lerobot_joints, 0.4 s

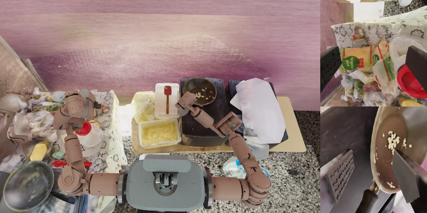R joints -26 97 38 -74 6 112 -15, 585 -177 322, 54 -32 -78, 66 -42 63, 47. L joints 3 65 -54 -105 -81 139 18, 423 424 484, 26 3 -96, -96 -8 -26, 82. Camera -94 19 1506, 48 2 -88, 3 -100 0
{"right_j1.pos": -26.4, "right_j2.pos": 96.6, "right_j3.pos": 38.3, "right_j4.pos": -73.7, "right_j5.pos": 6.2, "right_j6.pos": 111.8, "right_j7.pos": -15.1, "right_grip.pos": 57, "left_j1.pos": 2.8, "left_j2.pos": 65.0, "left_j3.pos": -53.6, "left_j4.pos": -104.8, "left_j5.pos": -81.0, "left_j6.pos": 138.7, "left_j7.pos": 18.4, "left_grip.pos": 100}

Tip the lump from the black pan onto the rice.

{"right_j1.pos": -27.4, "right_j2.pos": 96.3, "right_j3.pos": 38.2, "right_j4.pos": -69.5, "right_j5.pos": 5.2, "right_j6.pos": 107.5, "right_j7.pos": -15.4, "right_grip.pos": 33, "left_j1.pos": 2.8, "left_j2.pos": 65.0, "left_j3.pos": -53.6, "left_j4.pos": -104.8, "left_j5.pos": -81.0, "left_j6.pos": 138.7, "left_j7.pos": 18.4, "left_grip.pos": 100}
